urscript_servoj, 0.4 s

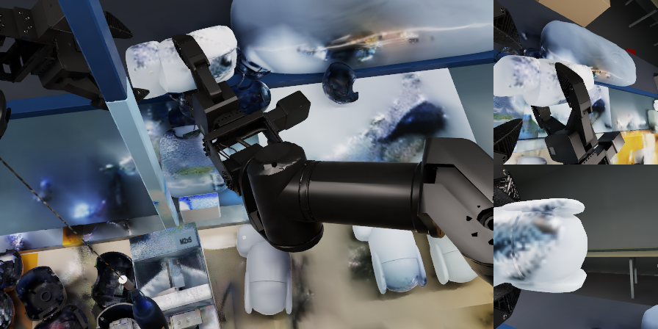R joints -99 -15 120 -83 143 -34 35, 726 40 346, 92 38 -10, -12 3 -99, 88. L joints -87 31 -68 -59 28 26 -64, 683 90 386, 29 -68 -68, -95 -18 -24, 92. Camera 195 -4 1014, 43 -6 -90, -14 -99 0
servoj([-1.7231, -0.2538, 2.1010, -1.4441, 2.4977, -0.5991, 0.6096]) # right
rq_move(12) # right
servoj([-1.5259, 0.5372, -1.1845, -1.0251, 0.4834, 0.4496, -1.1115]) # left
rq_move(2) # left

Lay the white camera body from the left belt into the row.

servoj([-1.7081, -0.2625, 2.0818, -1.4468, 2.5107, -0.6060, 0.6016]) # right
rq_move(124) # right
servoj([-1.5323, 0.5579, -1.1798, -1.0482, 0.4906, 0.4631, -1.1197]) # left
rq_move(0) # left
